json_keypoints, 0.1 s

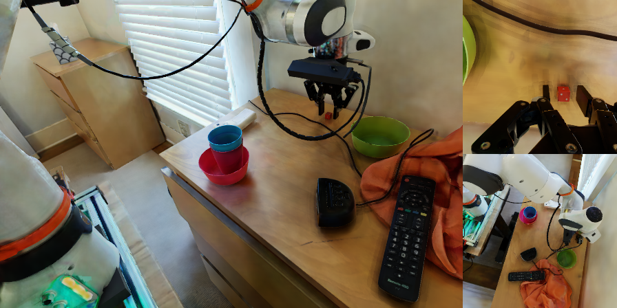R 678 15 22, 6 1 -100, -19 98 0, 40. Camera 117 -396 435, 39 69 -61, 79 -59 -16
{"arm": {"points": [671.7, 13.3, 141.6, 684.0, -14.6, 21.8, 672.7, 43.9, 21.8]}}

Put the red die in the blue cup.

{"arm": {"points": [670.9, 15.2, 139.5, 685.8, -11.9, 19.8, 674.5, 46.6, 19.9]}}
